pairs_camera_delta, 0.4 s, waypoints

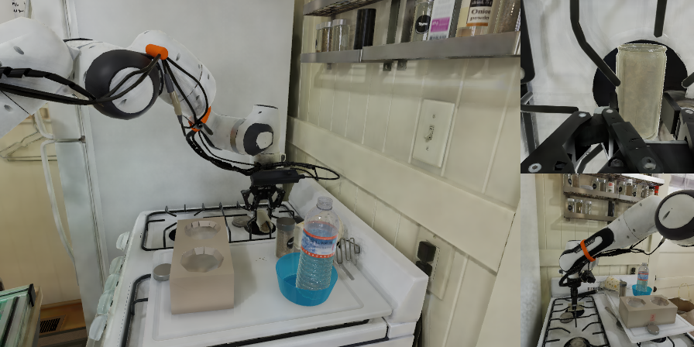R 6 137 1002, -3 95 32, -97 5 -25, 42. Camera 482, 4 -95 -32

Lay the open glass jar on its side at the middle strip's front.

position x=-5 y=-7 z=-5 rotation rx=-0.2 ry=+0.1 rz=+0.4 grip=-40
